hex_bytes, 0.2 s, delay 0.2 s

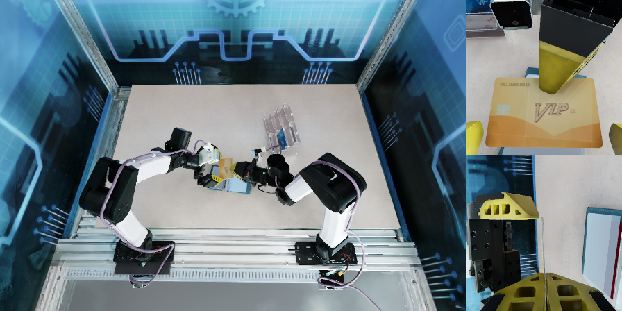R -12 863 436, -91 23 35, 24 97 0, 0. L -59 860 441, 85 53 4, 4 0 -100, 93. Camera 953, -1 87 50, 100 1 0

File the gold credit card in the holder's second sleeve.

800800800800800800FFF7ED7F9812800800800000
